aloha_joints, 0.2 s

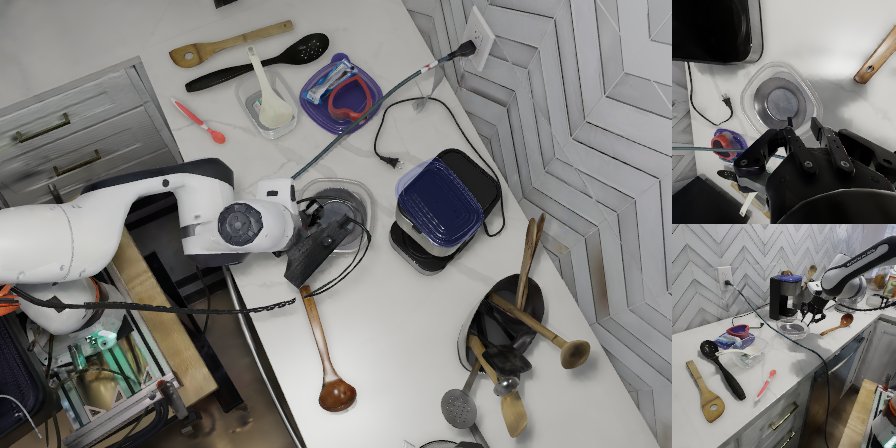R joints 15 -18 -38 -146 4 152 -128, 489 -166 89, 37 6 -93, -91 -18 -38, 35. Camera 322 -525 1366, 16 25 -95, 84 -54 0
[0.269, -0.321, -0.656, -2.554, 0.075, 2.652, -2.236, 0.40]

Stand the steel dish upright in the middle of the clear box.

[0.205, -0.268, -0.547, -2.340, -0.062, 2.271, -2.054, 0.87]
